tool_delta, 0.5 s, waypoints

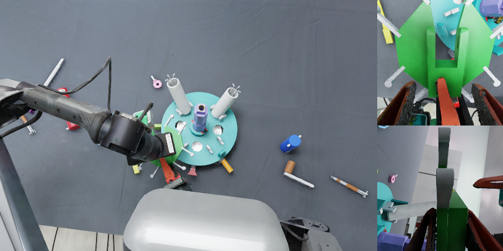R -56 844 142, -46 5 88, -18 -98 -4, 22. L -69 811 149, 20 98 6, 95 -21 22, 51. Camera 1027, 0 96 26, 100 0 0

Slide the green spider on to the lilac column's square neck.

R477482445505492516487 L500500500500500500501
